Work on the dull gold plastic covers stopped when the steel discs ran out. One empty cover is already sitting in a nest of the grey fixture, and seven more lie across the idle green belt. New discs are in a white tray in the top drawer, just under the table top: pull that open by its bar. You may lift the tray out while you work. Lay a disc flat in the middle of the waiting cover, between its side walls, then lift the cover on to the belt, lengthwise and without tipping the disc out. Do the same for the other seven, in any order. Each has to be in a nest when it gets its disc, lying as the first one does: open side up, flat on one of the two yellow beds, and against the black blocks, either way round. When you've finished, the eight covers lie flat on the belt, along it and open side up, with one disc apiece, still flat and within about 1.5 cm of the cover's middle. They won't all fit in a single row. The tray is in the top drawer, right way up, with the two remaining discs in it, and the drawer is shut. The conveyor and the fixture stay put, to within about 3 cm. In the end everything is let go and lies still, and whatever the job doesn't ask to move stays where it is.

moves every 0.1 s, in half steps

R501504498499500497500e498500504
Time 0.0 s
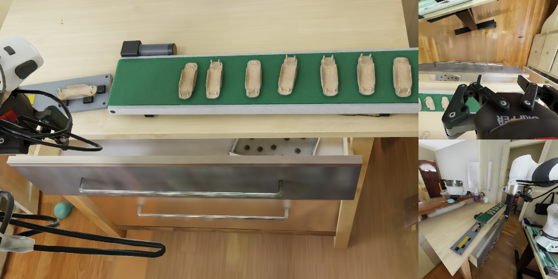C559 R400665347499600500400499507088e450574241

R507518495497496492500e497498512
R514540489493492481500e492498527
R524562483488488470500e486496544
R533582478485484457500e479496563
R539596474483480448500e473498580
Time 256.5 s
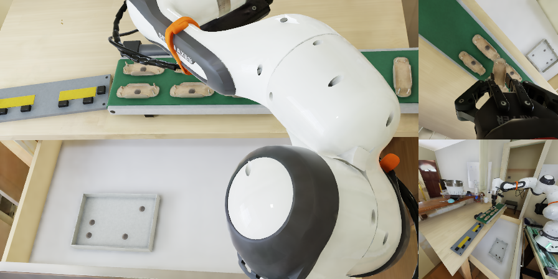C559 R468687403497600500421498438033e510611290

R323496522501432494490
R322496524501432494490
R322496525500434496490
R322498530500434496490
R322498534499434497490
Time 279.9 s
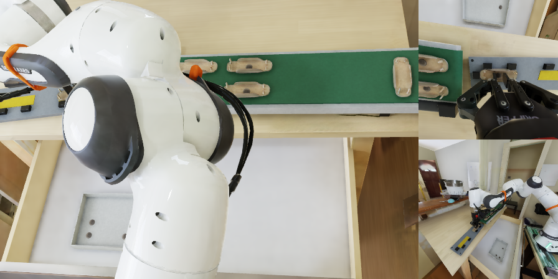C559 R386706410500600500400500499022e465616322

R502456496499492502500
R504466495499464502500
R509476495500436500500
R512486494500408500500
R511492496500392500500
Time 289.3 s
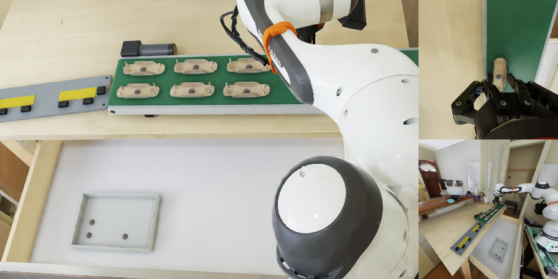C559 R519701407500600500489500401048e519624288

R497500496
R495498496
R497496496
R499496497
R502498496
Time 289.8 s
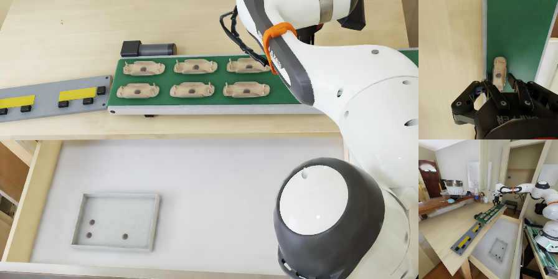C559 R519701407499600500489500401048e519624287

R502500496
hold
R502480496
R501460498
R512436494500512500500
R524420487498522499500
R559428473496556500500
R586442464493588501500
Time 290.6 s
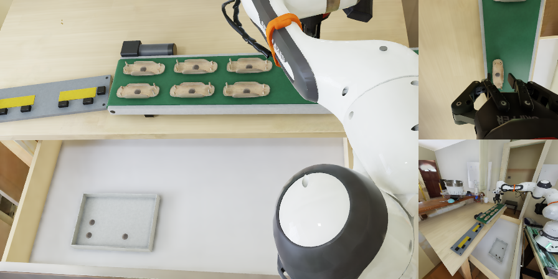C559 R524691407500600503475503403048e520621285

R608464456492610503500
R618482452494622504500
R620492453494626504500
R619496455494628504500
R617496460496630503500
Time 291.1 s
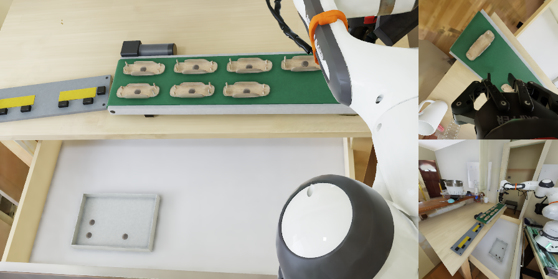C559 R547690398500600501416501446048e521619280

R616494467496630503500
R602502473499616502500
R590510479499602502500
R558518490499572502500
R532524498499546502500
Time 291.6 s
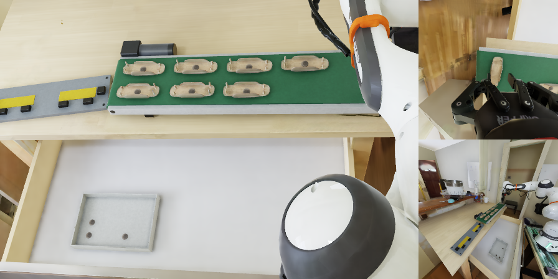C559 R565694391500600501400500505048e522620279

R510514507499526502500
R499506511499516502500
R494500513499510502500
R494498513499508502500
R495498511499508502500
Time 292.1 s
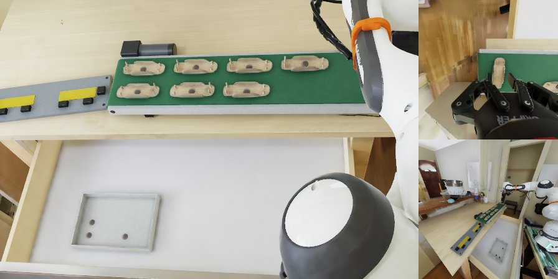C559 R566695391501600500401501511048e522621279

R497498510499508502500
R498498508499506502500
R500496504
R502494501
R501494498
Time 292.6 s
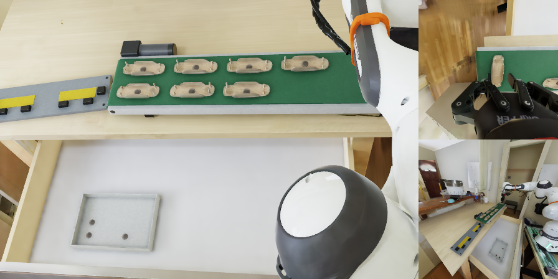C559 R565695393500600500401500514048e521621281

R502496496
R500500496
R498502495
R497504496
R497502496
R497502496
R496502498
R496502498
R497514496
R497528496
R499538497
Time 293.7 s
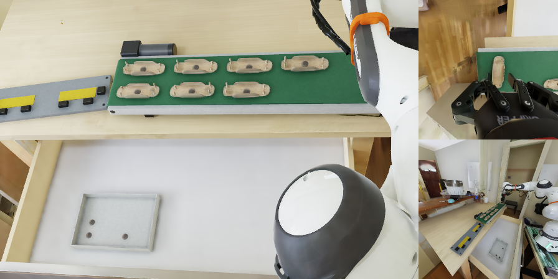C559 R566696392500600499401500515048e521620281

R500542500
R499532506
R499522511
R500514513
R502510514
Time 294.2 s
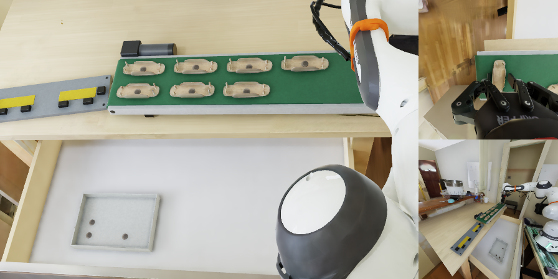C559 R565700390499600498401500514048e521621281

R503510512
R503510512
R502510510504500500468
R504508506503502499468
R503504504503502499470
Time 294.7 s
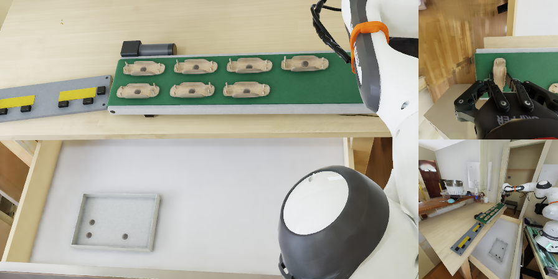C559 R565701392499600500401500515034e522622281

R502500501501500498480
R500500500500500500483
R500500500500500500483
R498500499502500501483
hold
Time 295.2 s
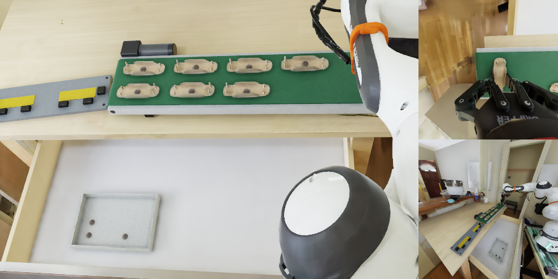C559 R566701392500600500401500515033e522622281

hold
hold
hold
R499482497
R500464500
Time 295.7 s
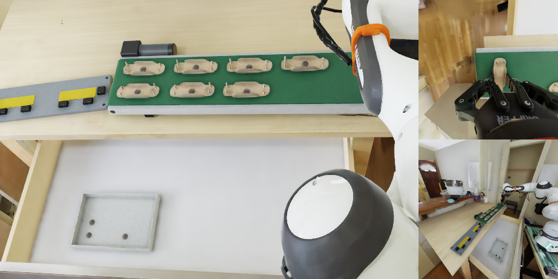C559 R565700392499600501401499515033e522622280

R494430499498498499490
R486404498498496499490
R441406498494482499490
R397420497494470499490
R350448499492456498490
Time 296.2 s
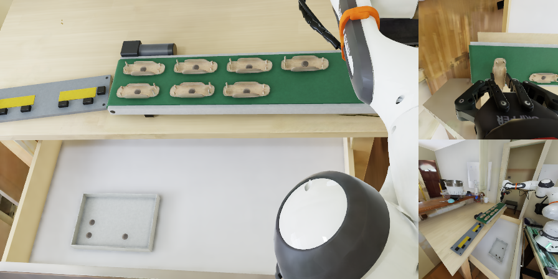C559 R556688397500600504400499507033e520618279

R324474493492448498490
R316490487490444497490
R316496487492444498490
R321498490495442497490
R324498493496442498490
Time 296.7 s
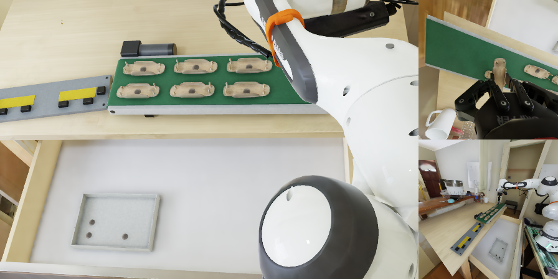C559 R519686399498600502403499475033e517613279

R326496497496442498490
R328496502497442496490
R328496506497442496490
R328496511498442495490
R329494514498444495490
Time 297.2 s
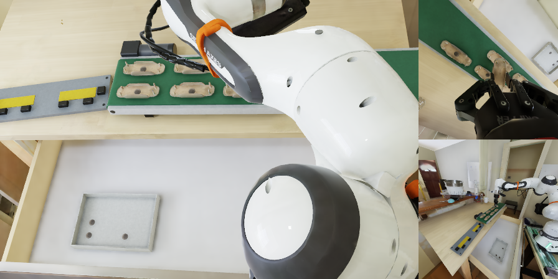C559 R483687401497600501418498443033e513611284

R332494517498444495490
R334494518498442495490
R335494521499442493490
R334494522499442493490
R337494526499442493490
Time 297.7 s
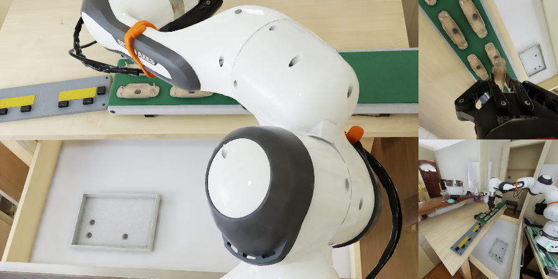C559 R446687403497600501442499419033e504611297

R339494530499442493490
R341494535498444495490
R340496538498444495490
R340496538498444495490
R338498538498442495490
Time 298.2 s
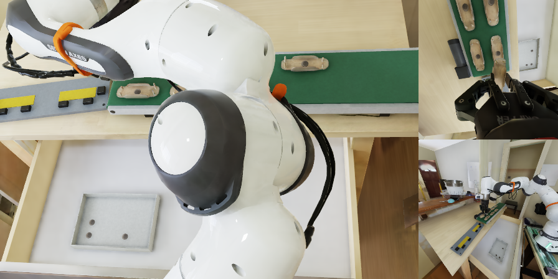C559 R412687406498600502472502404033e489613311

R335500539495442496490
R357524535495450496490
R377546534494458495490
R429574528493470497490
R469590523493482497490
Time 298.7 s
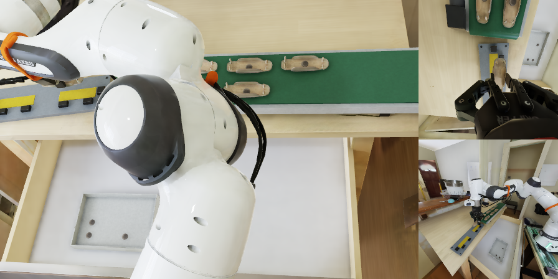C559 R385694408499600502498502400033e472619322

R499580521494490499490
R508564521496492500490
R506534520497494501490
R502512519500494500490
R500498518500494500490
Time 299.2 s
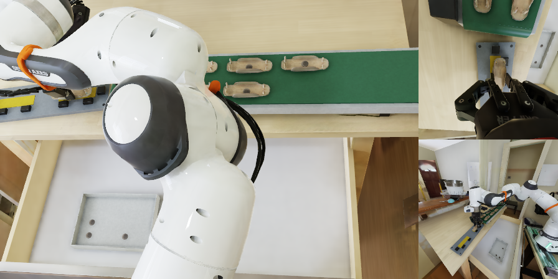C559 R386705409499600499499499400033e471625325

R500494518501494498490
R501494516501494498490
R501494516501494498490
R502494514
R502498510
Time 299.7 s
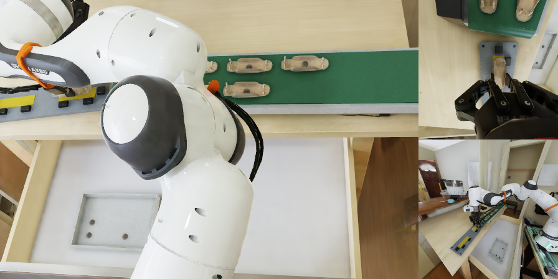C559 R386704411499600500501500400033e470625326

R500500504
hold
R502498496
R504496495
R507496495
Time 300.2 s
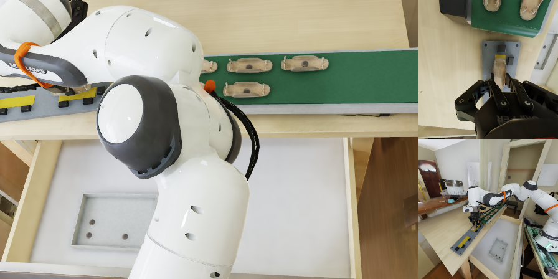C559 R385704412499600500502500400033e469625326

R507496495
R505496494
R505498494
R505498494
R504500495
R502500496
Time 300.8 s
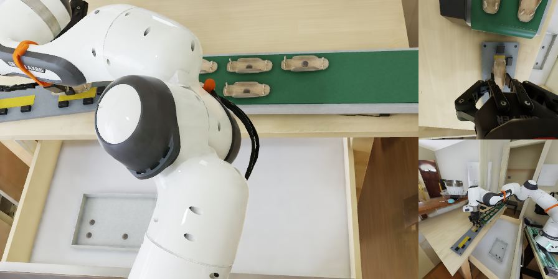C559 R385704411500600500501500400033e469625326

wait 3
R504516497
R504528495
R504536495
R501538498
R499524497
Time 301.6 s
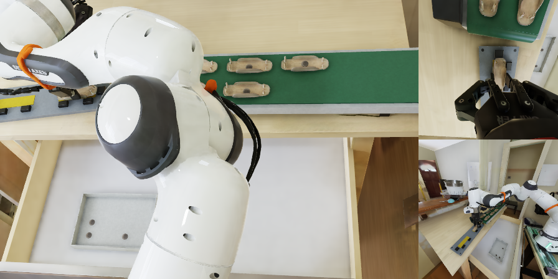C559 R388707410502600498501498400033e469625326

R496512498504500506490
R495510497504500506490
R495510497504500506490
R495510497
R494510499
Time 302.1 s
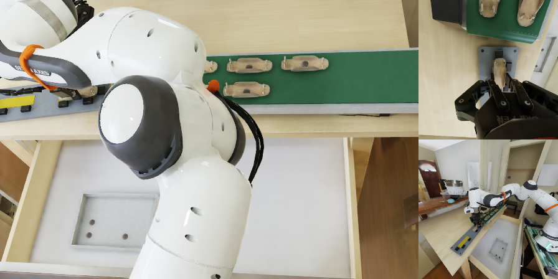C559 R388707410501600498501498400033e470625326

R494510499
R492510498
R492510498
R492510498
R492510498
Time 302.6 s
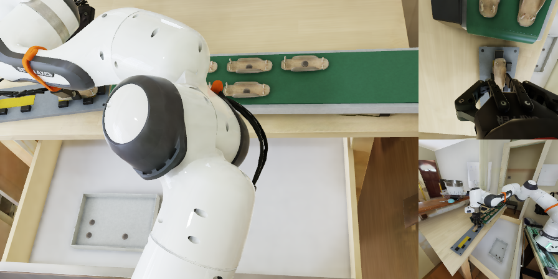C559 R388707410500600500502500400033e472625325

R494510499
R494510499
R494510499
R494510499
R490510502
R486512506
R486512506
R486512506
R486512506
R486512506
R487510505
R488510506
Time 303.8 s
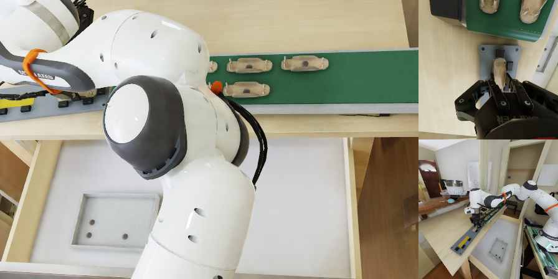C559 R387708410500600501502501400033e471625325

R497502501
R504502497
R504502495
R504502495
R504502495
R504502495
R504502495
R504502495
R504502495
R504502495
R504502495
R504502495
R504502495
R504502495
R504502495
R504502495
R504502495
R504502495
R506502496
R506502496
R506502496
R504502495
R504502495
R506502496
R506502496
R506502496
R506502496
R506502496
R506502496
R506502496
R504502495
R504502495
R504502495
R504502495
R504502495
R504502495
R504502495
R504502495
R504502495
R504502495
R504502495
R504502495
R504502495
R504502495
R504502495
R509500495
R511498496
R511498496
R511498496
R511498496
R512498494
R512498494
R511498496
R511498496
R511498496
R511498496
R511498496
R511498496
R512498494
R511498496
R504494495
R499490497
R499490497
R499490497
R499490497
R499490497
R499490497
R501490498
R501492498
R503492499
R503498499
R503504499
R505504498
R511502496
R511502496
R511502496
R511502496
R510502498
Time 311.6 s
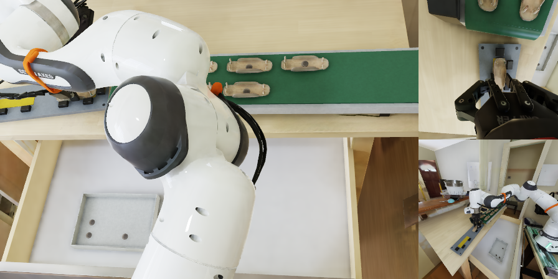C559 R387708410499600500501500400033e471626326

R508502497
R506502496
R504502497
R502502496
R502502496
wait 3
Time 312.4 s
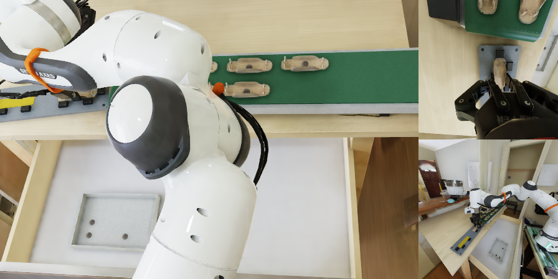C559 R387708410499600500501500400033e472626326

hold
hold
hold
hold
R500500500501498498516
R500500500501498498516
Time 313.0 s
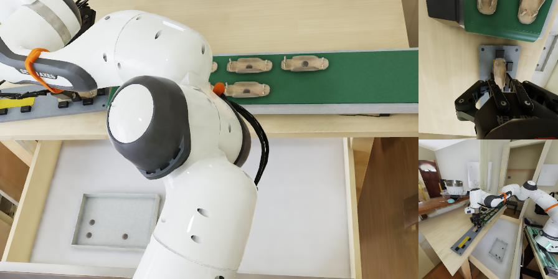C559 R387708409499600499501499400036e472626326

R500500500501498498516
R500496504501500498508
R500490513
R499488515
R499488515
R500488513
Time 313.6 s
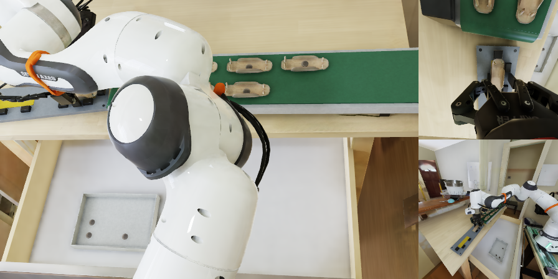C559 R388709409500600499502499400049e472626325

R499492511
R497494507
R495498502
R496482500
R498466499
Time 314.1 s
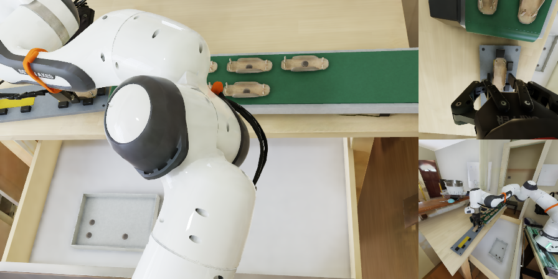C559 R387707410500600500501500400049e472625325

R503426490
R505392480
R515396432497502501479
R529416389497506501479
R543462341498510499482
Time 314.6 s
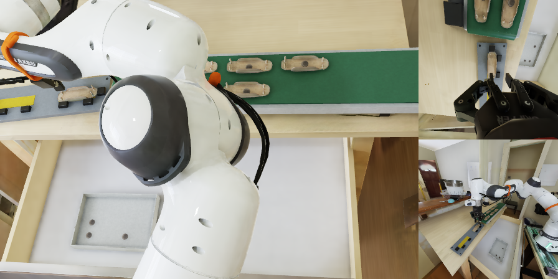C559 R386691406498600501501501400036e473619322

R554502309497514496491
R555534293499514497500
R551552292500514500500
R546578302501514503500
R543596314503512504500
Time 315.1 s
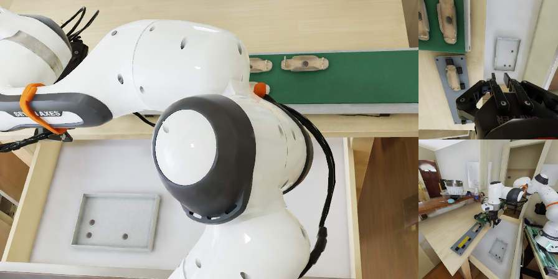C559 R395697370501600498494498400027e492610307

R536622342505510504500
R531638366507508503500
R523652391506506505500
R517660408506504505500
R511664426505504507500
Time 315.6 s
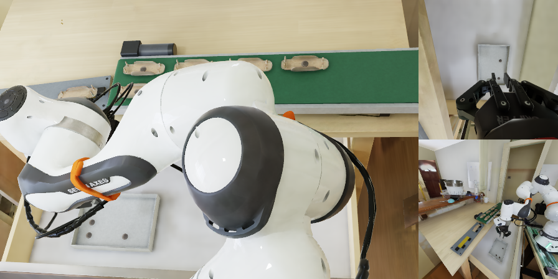C559 R403726348503600498491498400027e500613303

R505666438505502507500
R495648455505502509500
R483632465503502508500
R472592475502502510500
R463564485501502512500
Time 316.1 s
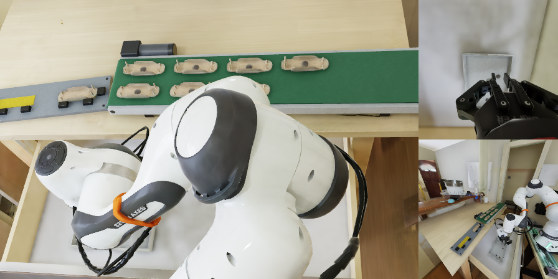C559 R409753341506600499492499400027e497620310

R459532494502502514500
R458512495502504514500
R461500494503504512500
R461496493503504512500
R460496490503502512500
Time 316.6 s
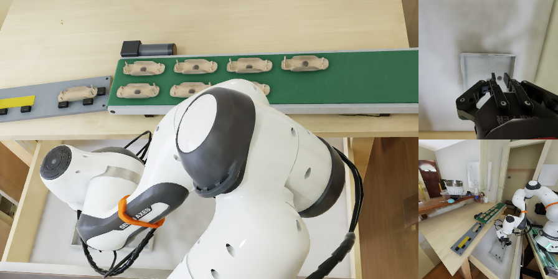C559 R408757342505600499491500400027e497623312

R460496490503502512500
R468510489499502511500
R479526488499502506500
R488536488
R493542492
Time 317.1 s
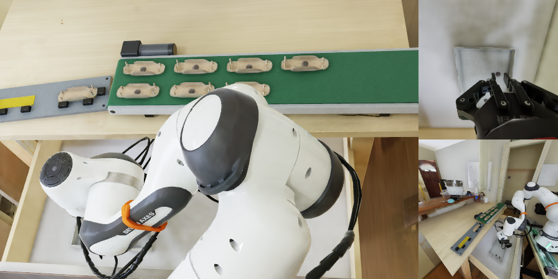C559 R404760340501600500491500400027e497626314

R493530497
R493516501
R494506504
R496502505
R497500505
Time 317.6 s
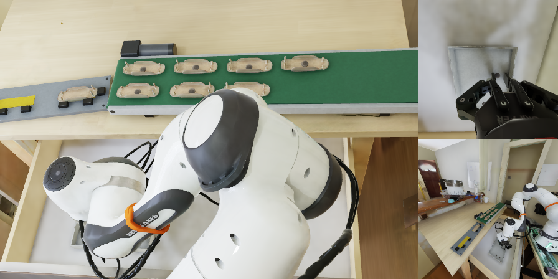C559 R404762339500600500490500400027e497629315

R497500505
R498500504
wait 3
R500502500
R500504500
R500508500
